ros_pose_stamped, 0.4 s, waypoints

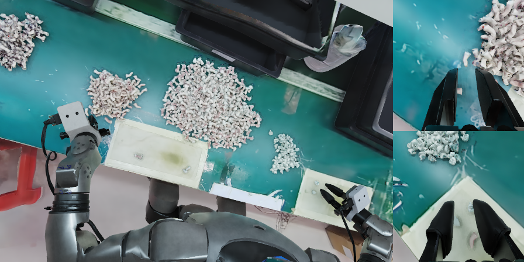R 144 -328 56, 40 51 -76, 71 -70 -10, 22. L 151 388 37, 44 30 -84, 57 -82 1, 19. Camera 162 241 735, 6 -20 -98, 27 -94 20
right_pose: {position: {x: 0.1445, y: -0.3281, z: 0.0556}, orientation: {x: -0.872, y: -0.345, z: -0.300, w: 0.176}}
right_gripper: {position: 0.0217}
left_pose: {position: {x: 0.1509, y: 0.3880, z: 0.0366}, orientation: {x: -0.916, y: -0.287, z: -0.268, w: 0.081}}
left_gripper: {position: 0.0194}

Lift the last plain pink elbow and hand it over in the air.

right_pose: {position: {x: 0.1973, y: -0.2472, z: 0.0587}, orientation: {x: -0.830, y: -0.445, z: -0.254, w: 0.222}}
right_gripper: {position: 0.0224}
left_pose: {position: {x: 0.1529, y: 0.3903, z: 0.0331}, orientation: {x: -0.916, y: -0.288, z: -0.268, w: 0.081}}
left_gripper: {position: 0.0202}
